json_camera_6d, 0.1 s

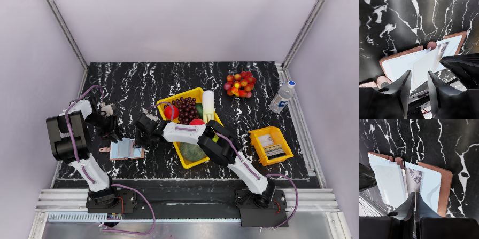R -207 119 1026, -57 18 80, 81 28 51, 0. L -286 89 1018, 44 42 80, 89 -29 -34, 25. Camera 963, -1 -50 -86
{"right": {"position": [-0.207, 0.119, 1.026], "rotation": [0.136, -0.942, 0.307, 0.811, 0.284, 0.512], "gripper": 0.000}, "left": {"position": [-0.286, 0.089, 1.018], "rotation": [-0.085, -0.862, 0.500, 0.894, -0.287, -0.344], "gripper": 0.025}}

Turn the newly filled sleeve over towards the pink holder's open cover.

{"right": {"position": [-0.203, 0.125, 1.034], "rotation": [0.133, -0.940, 0.314, 0.827, 0.280, 0.488], "gripper": 0.000}, "left": {"position": [-0.274, 0.085, 1.008], "rotation": [-0.084, -0.863, 0.499, 0.859, -0.317, -0.403], "gripper": 0.025}}
